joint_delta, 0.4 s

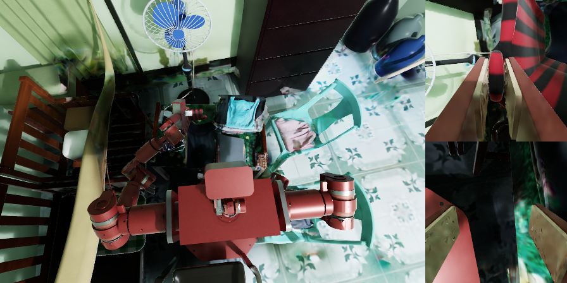R joints 118 -110 -143 -30 17 27 -37, 283 107 27, 36 47 -81, 93 -20 30, 51. L joints 40 89 -36 -89 -15 80 40, 568 144 408, 66 -26 -71, -72 6 -69, 9. Camera -35 42 1453, 36 -2 -93, -9 -100 -1

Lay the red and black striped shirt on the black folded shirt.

R468520511431459537523499 L485486500523451457562491
